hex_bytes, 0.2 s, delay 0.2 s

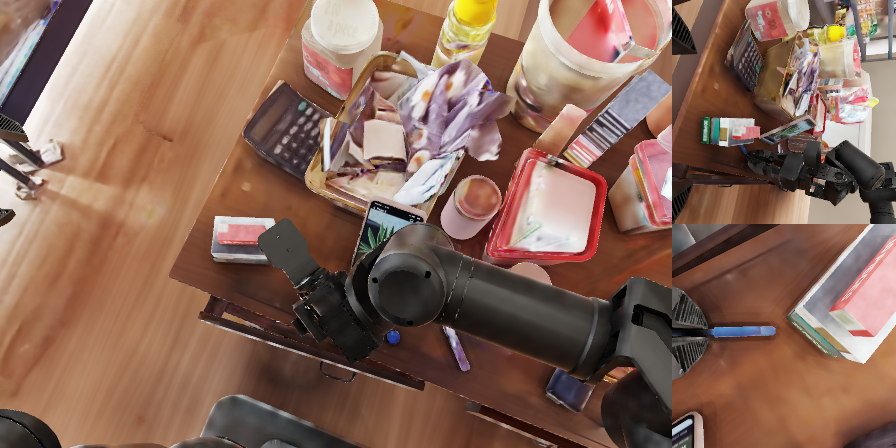R -28 835 123, -16 97 20, 77 0 63, 7. L -372 646 247, 94 34 -2, -2 0 -100, 94. Camera 851, 0 96 28, 100 0 0

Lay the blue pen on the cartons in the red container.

8407F66FB800800800FFF800800800800800800000
